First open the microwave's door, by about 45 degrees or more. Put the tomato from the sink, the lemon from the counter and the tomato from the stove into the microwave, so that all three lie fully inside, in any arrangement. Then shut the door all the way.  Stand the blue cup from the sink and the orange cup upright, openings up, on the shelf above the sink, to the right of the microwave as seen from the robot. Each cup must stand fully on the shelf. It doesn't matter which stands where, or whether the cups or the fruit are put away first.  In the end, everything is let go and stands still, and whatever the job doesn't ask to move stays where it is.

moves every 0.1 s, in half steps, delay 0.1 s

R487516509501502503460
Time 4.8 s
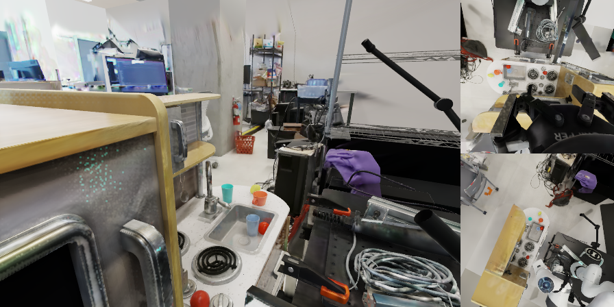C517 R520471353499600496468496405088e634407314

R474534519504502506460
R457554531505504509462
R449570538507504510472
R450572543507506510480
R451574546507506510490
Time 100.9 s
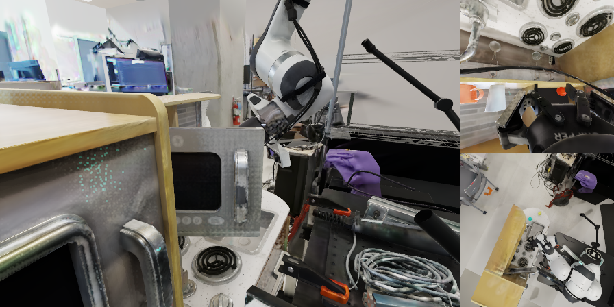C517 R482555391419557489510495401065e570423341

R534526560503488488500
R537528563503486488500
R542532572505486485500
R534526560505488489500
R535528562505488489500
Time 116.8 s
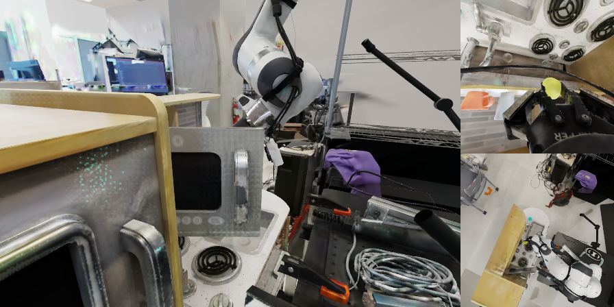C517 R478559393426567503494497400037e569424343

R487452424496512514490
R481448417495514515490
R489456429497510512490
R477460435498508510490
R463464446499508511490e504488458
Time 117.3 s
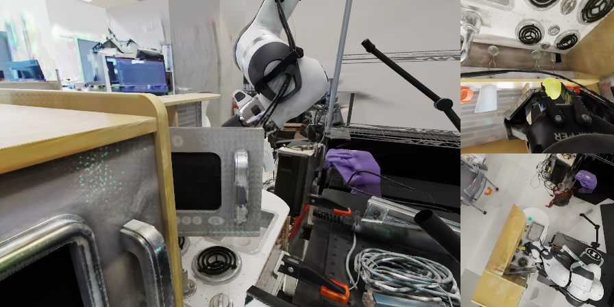C517 R471552379420560506486492401037e571421337

R456466451499510511490e496494456
R437476469501506507490
R423488487502504505490
R427500506
R422514522
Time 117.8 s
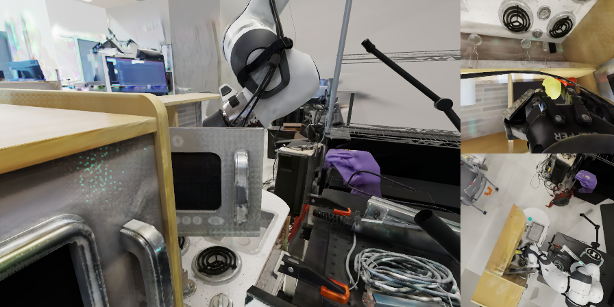C517 R460547373417555508484490402037e568422332

R418524526e434554481
R425524521e437552480
R429526516
R436524510
R449518512
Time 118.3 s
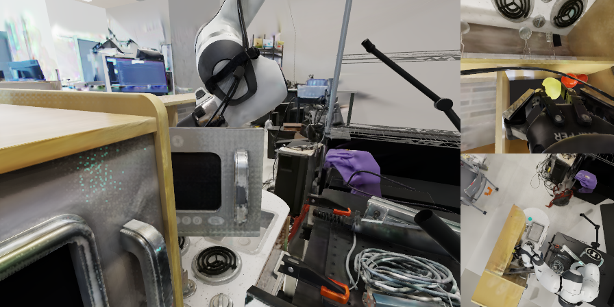C517 R446549376417554509483490402037e559429331

R458520514
R468520512
R480518506
R485518504
R488518503
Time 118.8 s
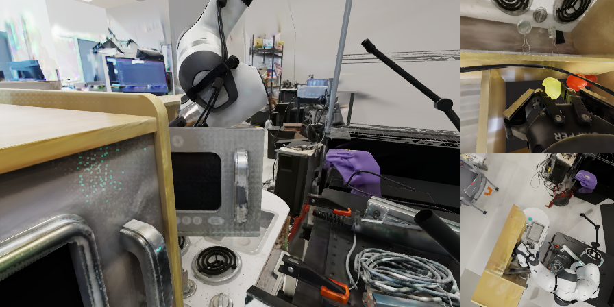C517 R438552378417555509483490402037e554435331

R488516501
R488516501
R496512500
R503508499e494506484
R510502498e499498484
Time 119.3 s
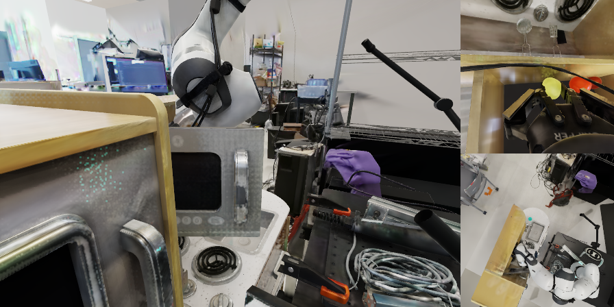C517 R436554379417555510482490402037e552438331

R515498496
R513498495499500497518
R514500493499500497518
R514500493499500497518
R514500493499500497513
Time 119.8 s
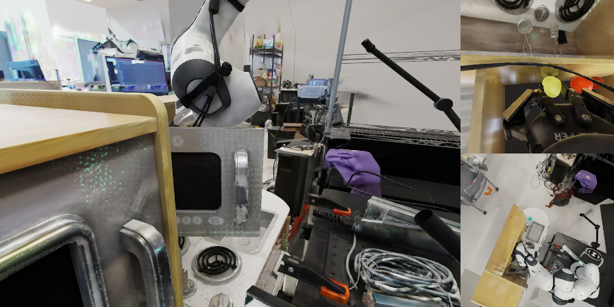C517 R436554380417555510482490402047e551438330

R512500492
R512500492
R512500492
R510500492
R509496495
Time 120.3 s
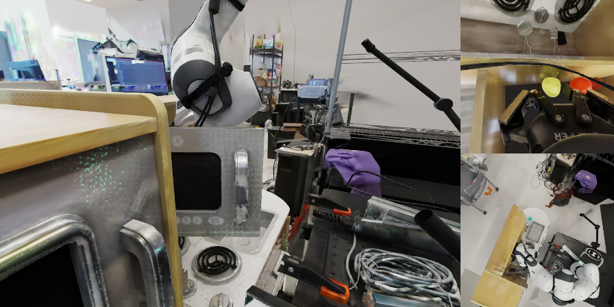C517 R436555379418556510482490402055e551438330

R505494498
R504492500
R502492501
R500494500
hold
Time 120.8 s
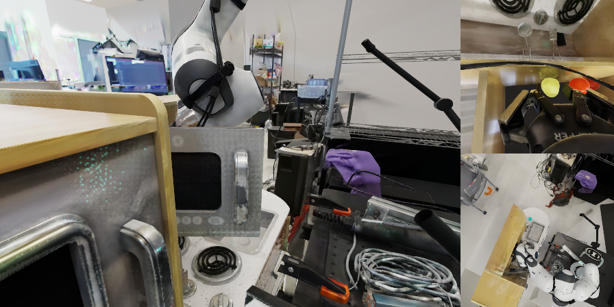C517 R437554379418556510482490402055e552437329

hold
hold
hold
R524492496496498498500
R547482493493496497500
R571470489489494495500
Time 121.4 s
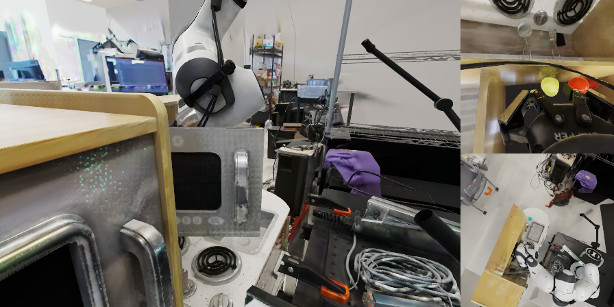C517 R439554378418557509482490402055e553436329

R585458486486494496500
R594450481486494498500
R570458481488494501500
R570456477486494502500
R573458474485494500500
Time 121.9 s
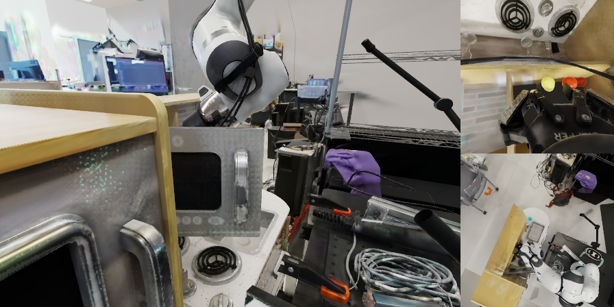C517 R453549378421561504484485402055e562427331

R582456474483494499500
R565460479487494500500
R565440473481496498500
R569424465477496492500
R562406456472498485500
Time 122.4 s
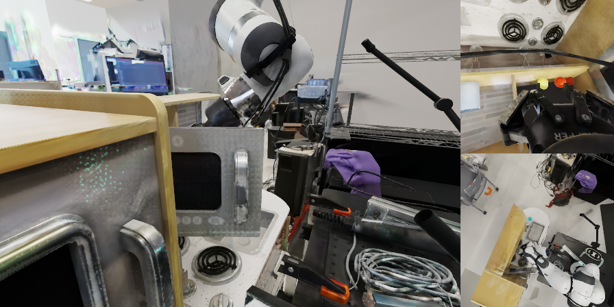C517 R466544374424564495487477403055e574418332

R557392453470502480500
R546386453469504477460
R541386453470506475460
R540396450470510473460
R541402448471512471468
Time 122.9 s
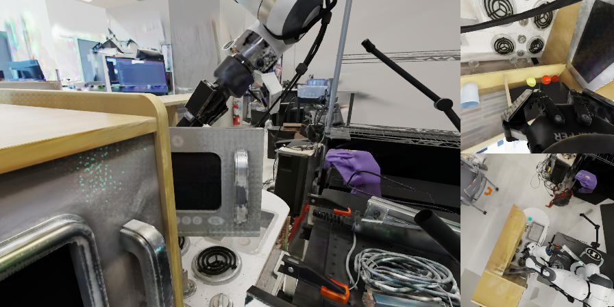C517 R474526366435573482483463409039e592410329

R540414432472512470477
R540424422473514468486
R538442412478516466495
R537456409483518466500
R534468412486518467500
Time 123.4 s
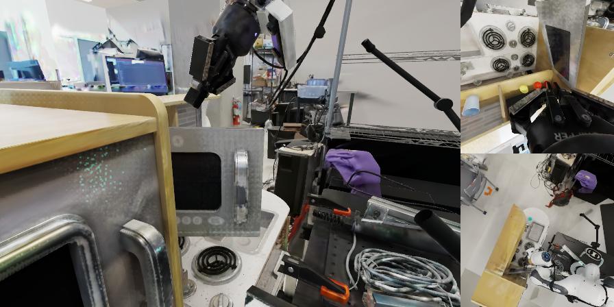C517 R481512353450583475469455416012e608406326

R531480413490518469500
R528488414492518470500
R526492413494520471500
R520494437495516478500
R517496438497516479500
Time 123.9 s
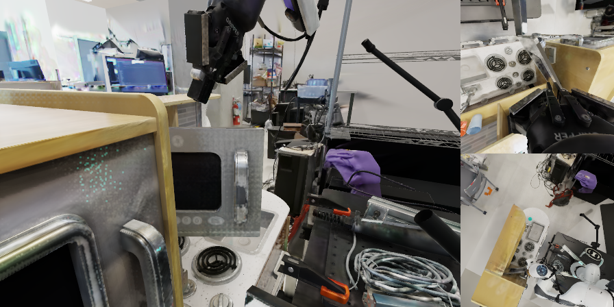C517 R486509334465590476452460422012e615405322

R518500440497516477500
R518500442497516477500
R514500445497514479500
R508496464498510486500
R502502477498508490500
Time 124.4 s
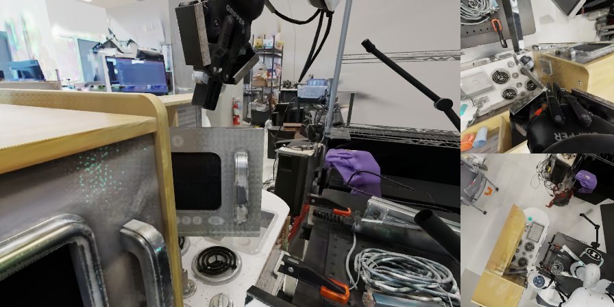C517 R490510323473594478442466426012e616405319

R498506486496506494500
R497512488496506494500
R496516489496504494500
R494518489496504494500
R492518488498504495500
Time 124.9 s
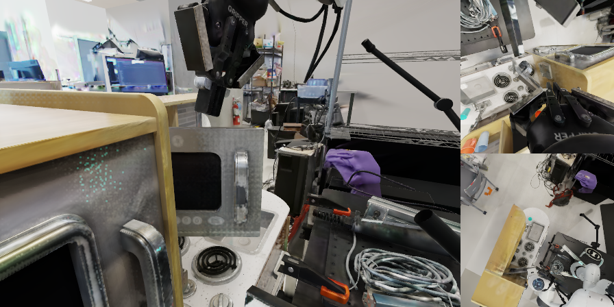C517 R491512320476595478440468427012e616405319

R491518487497504497500
R488516488
R485512493
R485508495
R484504497
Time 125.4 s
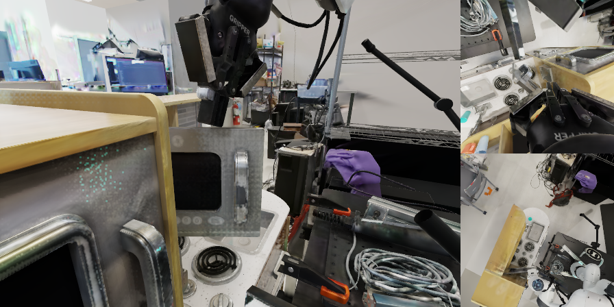C517 R492515318477595478439469427012e615405318

R484502497
R484500497
R484500497
R486500498
R487500499
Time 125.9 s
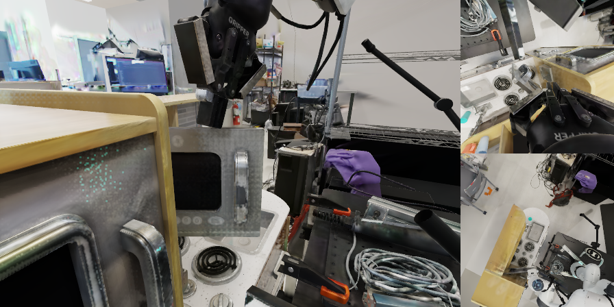C517 R492515318477595479439469427012e614405318

R489498499
R491498500
R494498499
hold
hold
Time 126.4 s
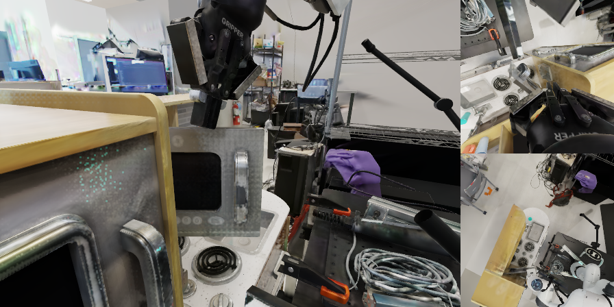C517 R490515318477595478438468429012e613405319

hold
R504500500
R504500500
R504500500
R504500500
R504500500
R504500500
R504500500
R504500500
R504500500
R504500500
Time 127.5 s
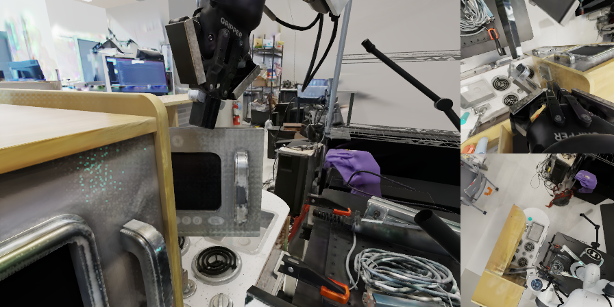C517 R489515318477595478438468428012e612405319

R504500500
R503522512
R502544525
R499546555504498502500
R492542580509498504500
R486530597511496505500
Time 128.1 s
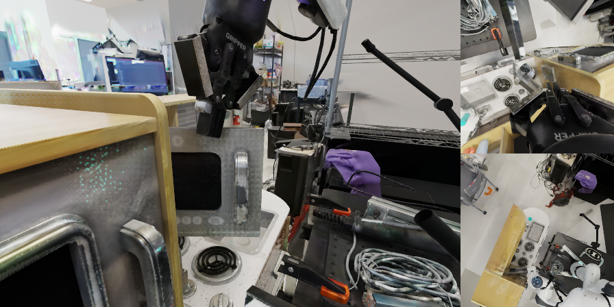C517 R491519322478595478439468428012e611405319

R486520575511498505500
R482512578513494506500
R475508583516492507500
R469504596520490509500
R471504583519492506500
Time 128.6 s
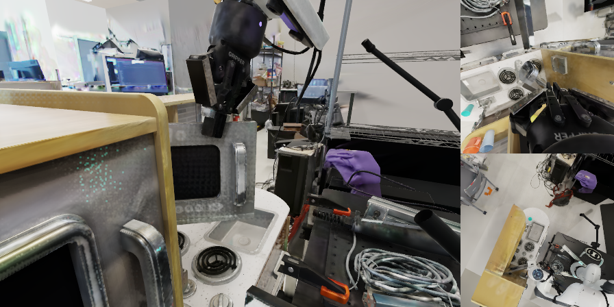C517 R490522337475595482442471424012e608406322

R463504586519492506500
R455506589519492506500
R446506599521490507500
R453506584519492506500
R445506583519492506500
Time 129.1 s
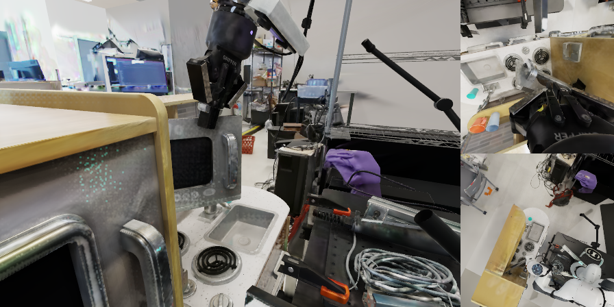C517 R487521350472595489446475419012e604406324

R438506584521492507500
R429506588521490507500
R440506574517492506500
R433508575520492505500
R428508577520490505500
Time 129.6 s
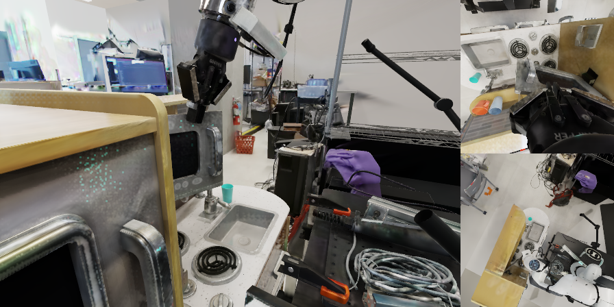C517 R479521362469595496451481415012e597408327

R433508566520492505500
R430508562518492504500
R432508557518492504500
R435506552515492505500
R440506545515494505500
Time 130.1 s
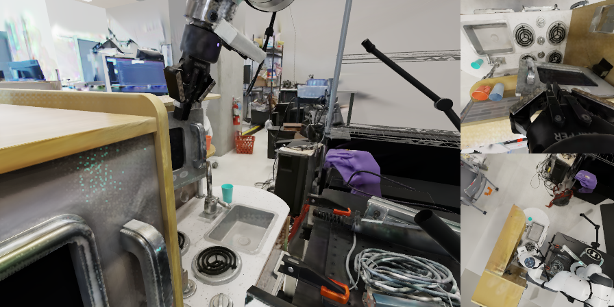C517 R471522372467595502455487412012e590410331

R447506539514494504500
R455506532512496503500
R459506527510496502500
R461506524510496502500
R461506522510496502500
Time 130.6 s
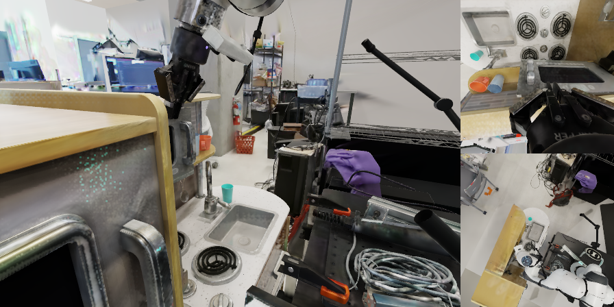C517 R465522376466594505457489410012e585412332

R463506523510496502500
R464506521510498502500
R468508518508498502500
R472508514508498502500
R475508511508498502500
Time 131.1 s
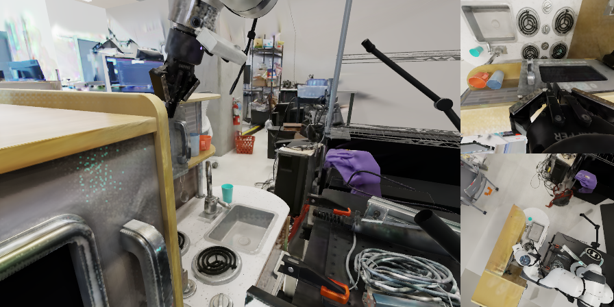C517 R462522378466594506458491410012e583413333

R481506509508498502500
R481506509506498501500
R481506509506498501500
R483506508
R487506505
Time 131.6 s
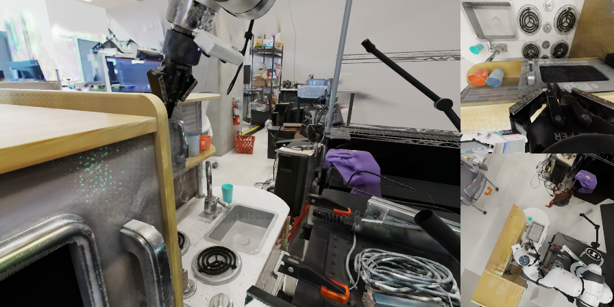C517 R460522379465594508459492409012e582414334

R493504501
R495498502
R494496504
R494496504
R494496504
R511492494
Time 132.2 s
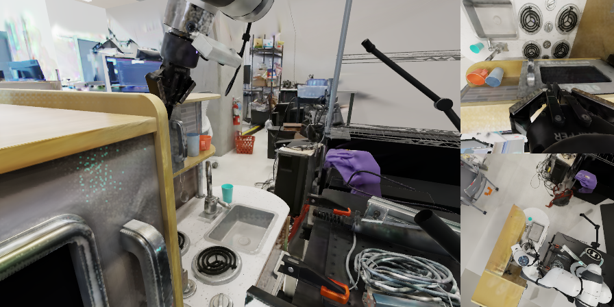C517 R460523379466594509459494409012e581414334

R531488485
R558482474
R578476463
R590476457
R595476455498502499540
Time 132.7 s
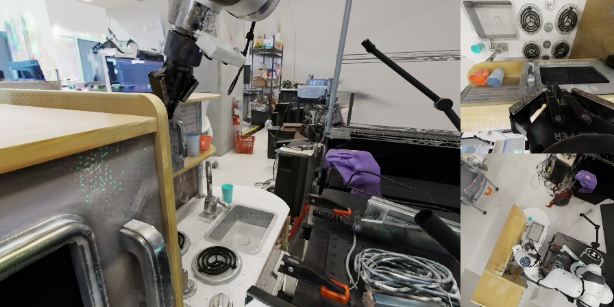C517 R462522378465593510459494409012e583413332

R592480458498502499540
R583484463498500499540
R575488466498500499540
R563490472498500499540
R557492476498500499540
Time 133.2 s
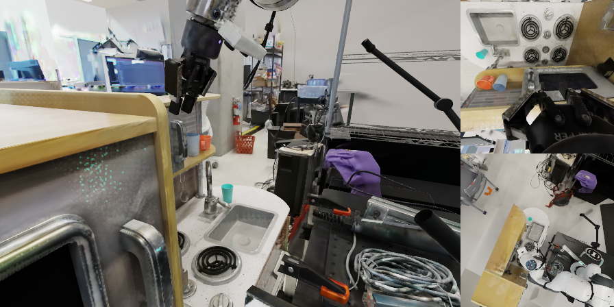C517 R471519373464593510459494409044e592409329

R552494478498500499539
R552494478498500499531
R550494477498500499522
R550494477499500497514
R547494480499500497505
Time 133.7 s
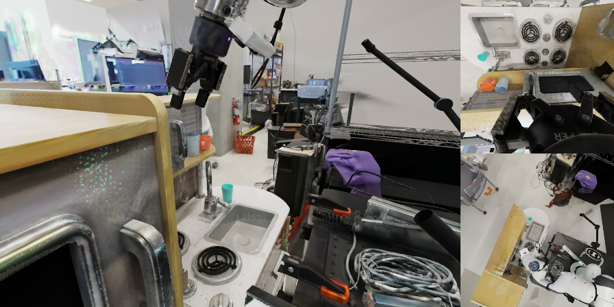C517 R475518372464593509459493409085e596408328

R541496482
R538498484
R533498484
R533498486
R528498486
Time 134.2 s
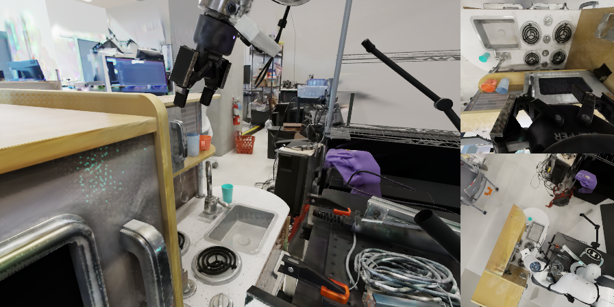C517 R478518371464593510459494409088e599407328

R522496490
R514498493
R505498498
hold
R496502500
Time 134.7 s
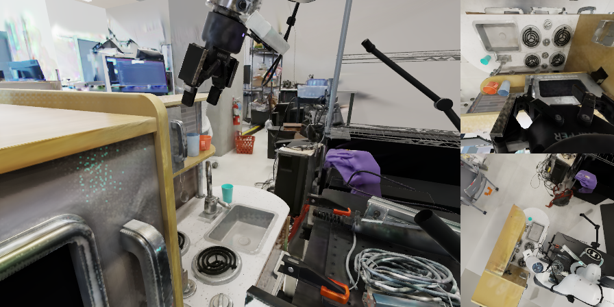C517 R481517369465593509459493409088e602407327

R495502502
R495502502
R493502501
R493502501
R492502503
R492502503
R495502502
R495502502
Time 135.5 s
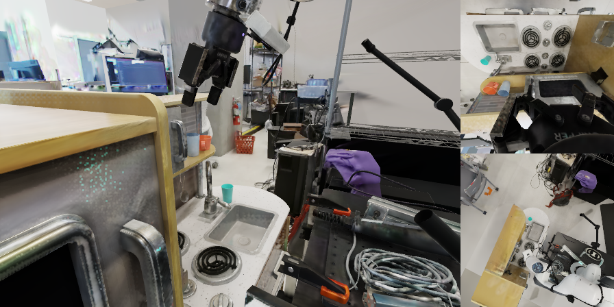C517 R481517369465593509459493409088e602407327

R497502501
hold
hold
hold
hold
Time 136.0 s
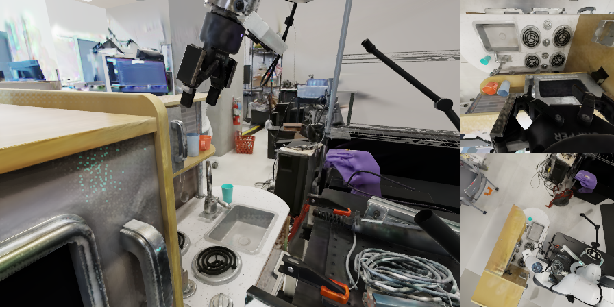C517 R481517369465593509459493409088e601407327

hold
hold
hold
hold
hold
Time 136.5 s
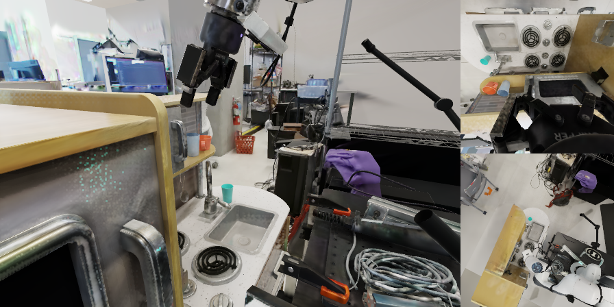C517 R481517369465593509459493409088e601407327

hold
hold
hold
hold
hold
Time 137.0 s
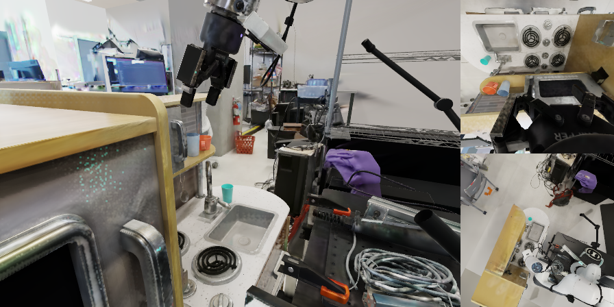C517 R481517369465593509459493409088e601407327

done
